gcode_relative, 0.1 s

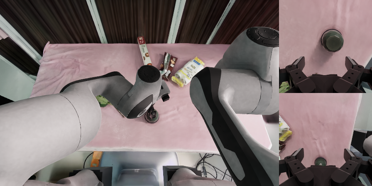R 331 -304 302, -1 -2 -100, -100 -5 1, 85. L 356 -73 141, 0 1 -100, -93 -38 0, 85. Camera 119 -53 857, 40 2 -91, -2 -100 -3

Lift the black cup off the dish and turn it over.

T2 G91 G1 X0.1 Y-2.5 Z-1.4
